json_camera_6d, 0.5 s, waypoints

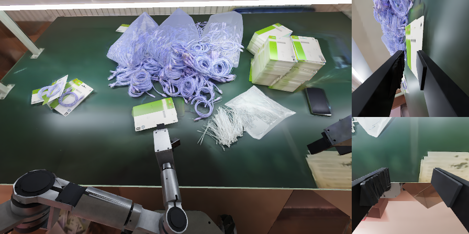R 446 93 418, 1 53 85, 100 1 -2, 72. L -54 48 536, -18 -58 79, 10 79 60, 20. Camera 552, -2 -52 -86
{"right": {"position": [0.446, 0.093, 0.418], "rotation": [0.024, -0.847, 0.531, 1.000, 0.015, -0.022], "gripper": 0.072}, "left": {"position": [-0.054, 0.048, 0.536], "rotation": [0.978, -0.189, 0.084, 0.101, 0.793, 0.601], "gripper": 0.020}}

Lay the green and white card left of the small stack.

{"right": {"position": [0.446, 0.093, 0.418], "rotation": [0.024, -0.847, 0.531, 1.000, 0.015, -0.022], "gripper": 0.072}, "left": {"position": [-0.062, 0.019, 0.575], "rotation": [0.974, -0.205, 0.095, 0.109, 0.794, 0.598], "gripper": 0.072}}
